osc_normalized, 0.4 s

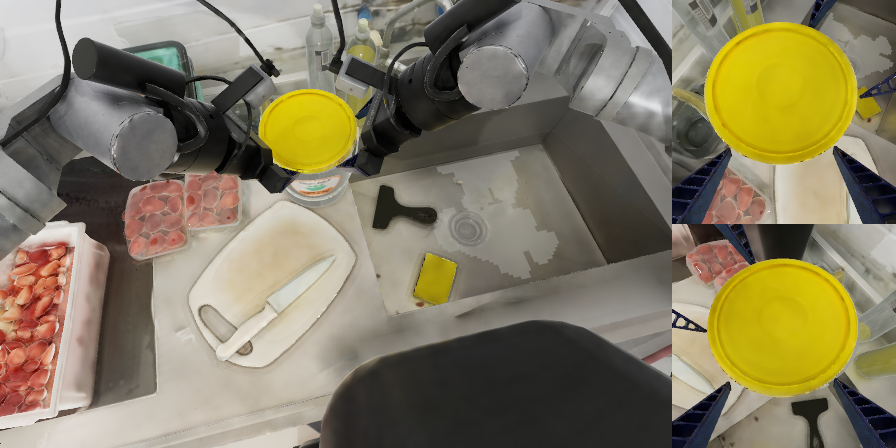R 502 -70 392, 32 55 -77, 86 -51 0, 103. L 504 57 394, 32 -54 -77, -86 -51 0, 103. Camera 143 36 917, 38 -9 -92, -22 -97 0

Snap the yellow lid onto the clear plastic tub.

[0.032, -0.017, -0.004, 0.000, 0.000, 0.000, -1.00, 0.029, -0.013, -0.004, 0.000, 0.000, 0.000, -1.00]
